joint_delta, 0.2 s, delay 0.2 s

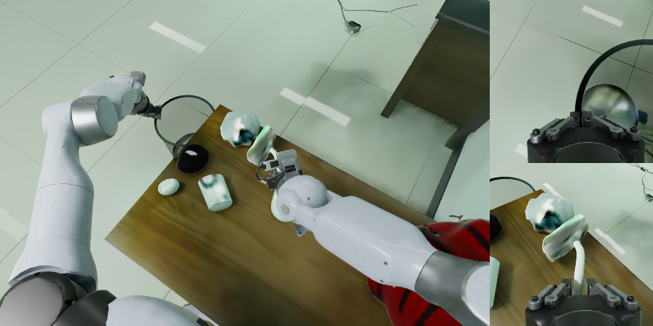R joints -139 -73 91 100 119 -22 30, 533 110 129, 49 37 -79, 73 -67 14, 19. L joints 157 46 -41 -35 -158 30 14, 568 643 -73, 33 8 -94, 41 -91 7, 4. Camera 132 -36 980, 38 25 -89, 55 -83 0

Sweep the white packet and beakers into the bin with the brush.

R490506470409395479342481 L500500500500500500500496
